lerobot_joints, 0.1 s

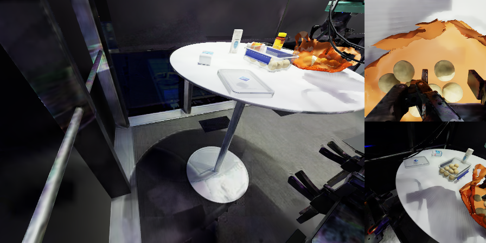R joints -26 36 -13 -87 10 118 30, 563 -414 74, -1 2 -100, 94 33 0, 57. Camera 300 522 226, 63 -44 -64, -54 -84 4
{"j1.pos": -25.9, "j2.pos": 36.0, "j3.pos": -13.4, "j4.pos": -86.8, "j5.pos": 10.3, "j6.pos": 118.4, "j7.pos": 29.9, "grip.pos": 65}

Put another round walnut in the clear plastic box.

{"j1.pos": -26.1, "j2.pos": 38.7, "j3.pos": -13.2, "j4.pos": -86.4, "j5.pos": 10.4, "j6.pos": 121.4, "j7.pos": 29.7, "grip.pos": 65}
